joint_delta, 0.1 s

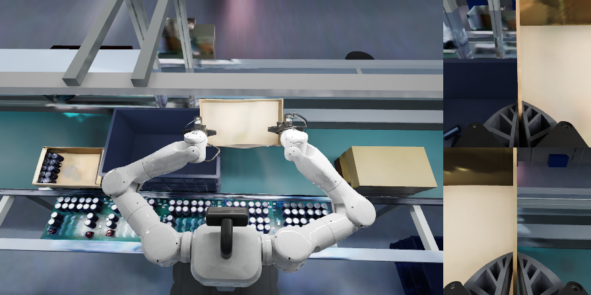R joints -12 -25 32 -114 122 41 -62, 553 -245 492, 86 2 -50, 3 -100 1, 3. L joints -2 -45 -19 -116 -136 24 87, 534 126 488, 82 3 -57, 2 -100 -1, 3. Camera -155 -3 1369, 55 3 -84, 3 -100 -2

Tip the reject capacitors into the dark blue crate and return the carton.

R499524502500505508516497 L441483565511472470479497
